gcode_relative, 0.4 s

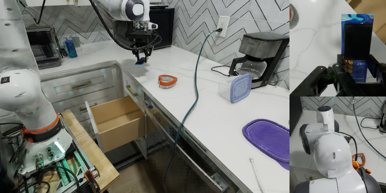R 586 45 94, -2 -1 -100, -50 87 0, 46. Camera 29 -605 418, 54 62 -57, 74 -67 -2

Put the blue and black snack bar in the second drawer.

G91 G1 X-50.9 Y29.6 Z-4.1 A-0.3 B-0.2 C-6.6 S6.2
